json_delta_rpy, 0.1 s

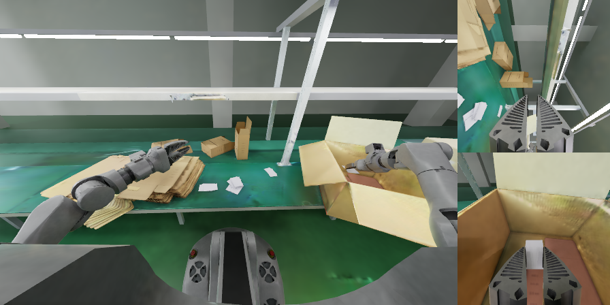R 385 -701 139, 69 -28 -67, -31 -95 7, 45. L 304 224 326, 85 -53 0, 0 0 100, 23. Base. Head 0 30. Camera -236 26 609, 86 0 -51, 0 -100 0

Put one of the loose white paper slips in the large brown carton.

{"right": {"position": {"x": -6.8, "y": -5.9, "z": -10.7}, "rotation": {"roll": -1.5, "pitch": 1.8, "yaw": 1.5}, "grip": 0.35}, "left": {"grip": 0.20}}
